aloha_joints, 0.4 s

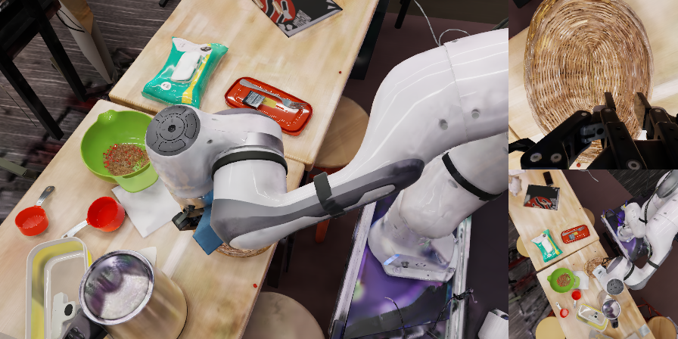R joints -13 -20 39 -133 6 115 52, 407 194 117, 0 -13 -99, 52 85 -11, 26. Camera 215 482 848, 17 -49 -86, -95 -33 -1
[-0.226, -0.342, 0.676, -2.323, 0.105, 2.016, 0.907, 0.30]

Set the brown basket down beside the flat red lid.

[-0.248, -0.228, 0.728, -2.218, 0.026, 1.969, 0.958, 0.29]
